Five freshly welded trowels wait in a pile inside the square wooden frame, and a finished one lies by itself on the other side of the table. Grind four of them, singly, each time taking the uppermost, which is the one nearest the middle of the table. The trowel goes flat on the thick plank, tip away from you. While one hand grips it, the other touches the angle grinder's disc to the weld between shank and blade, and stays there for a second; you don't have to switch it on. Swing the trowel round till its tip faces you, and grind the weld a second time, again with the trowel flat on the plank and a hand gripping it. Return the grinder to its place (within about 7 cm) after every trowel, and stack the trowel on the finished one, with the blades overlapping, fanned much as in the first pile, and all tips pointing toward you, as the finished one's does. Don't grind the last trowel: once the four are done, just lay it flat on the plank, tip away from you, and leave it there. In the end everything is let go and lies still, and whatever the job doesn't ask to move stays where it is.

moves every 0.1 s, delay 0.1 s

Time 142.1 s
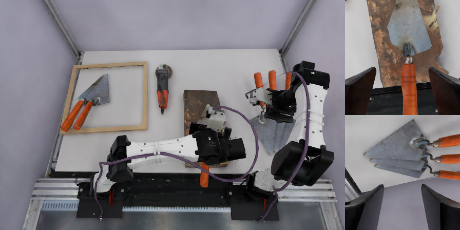C562 R601694355484597516516486598061 L528697334504569573599508488087

R479501490500486498500 L476505544501499501500
R468502485499479498500 L482507542501500499500
R464502479499475497500 L483506542501500498500
R464502477499474496500 L483503543502500497500
R464503474498474495500 L483501543502500497500
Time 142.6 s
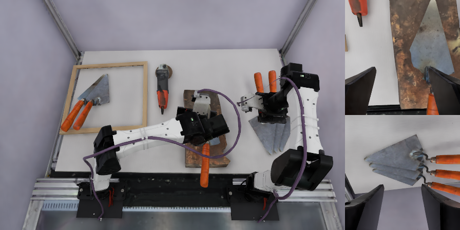C562 R591694354482597514497485599061 L518698350499568574599510493087

R465505473498474495500 L484501543502501496500
R466505474498474495500 L484502543502501497500
R468506474498474495500 L483504543502501497500
R468506475498474495500 L483503543503501497500
R469507475497474494500 L483503543503501497500
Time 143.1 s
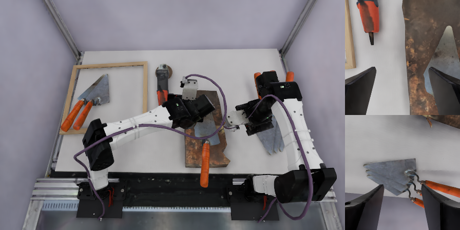C562 R575694347482598508463485592061 L510699365497566575600508497087

R469507475497475494500 L483502543503501496500
R470506475498475494500 L484501544503501496500
R471507475498475494500 L483502543503501496500
R472506475498476494500 L483501543503501496500
R472506476498476493500 L483503543503501497500
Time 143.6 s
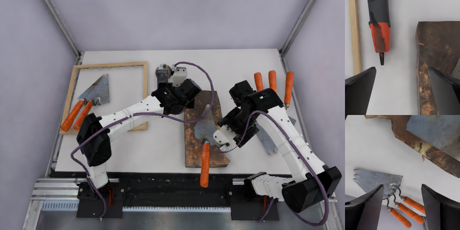C562 R559695339484599502433488573061 L501700381496564577600505501087

R473507477499476493500 L483503544503501497500
R473508478499476492500 L483506544503501498500
R474508479499477492500 L483509545503501498500
R473509481499477491500 L484512546502501498500
R473508482500477492500 L485515547502501499500
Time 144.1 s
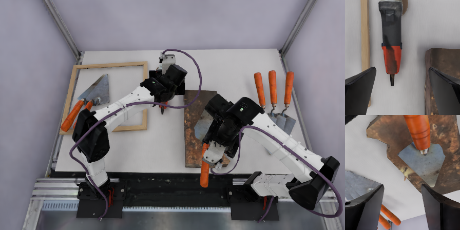C562 R544696331489599498411491545061 L492699395495561579600502504087

R473505484501477493500 L487515546502501499500
R482502491502484495500 L494509537502502498500
R485499495502487497500 L497503535503502497500
R489499498502490498500 L498500533504502497500
R489498497502490498500 L497502533504502497500
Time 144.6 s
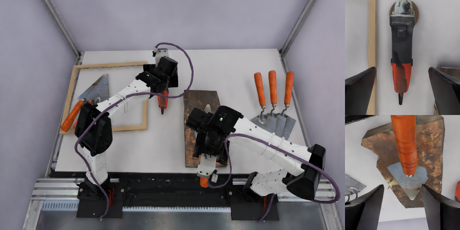C562 R535699325497600495403498523061 L486702407493561579600502507087

R490499497502490498500 L495505530503501498500
R494499499502493498500 L495506527502501498500
R498499501502496499500 L498504524502502498500
R500498502502498499500 L499503522503502498500
R501498503502498499500 L499503521503502498500
